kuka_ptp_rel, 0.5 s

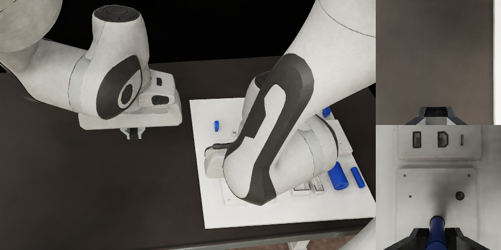R joints 11 7 0 -169 -8 177 67, 315 -180 55, 2 0 -100, -6 -100 0, 16. L joints -6 6 -19 -147 4 153 20, 408 57 130, 1 0 -100, -6 -100 0, 0. Camera -98 27 708, 66 -11 -74, -14 -99 2

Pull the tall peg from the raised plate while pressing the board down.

R: PTP_REL {A1 0.27, A2 0.23, A3 -0.22, A4 0.06, A5 -0.01, A6 0.18, A7 0.08}
R: GRIP(0.0)
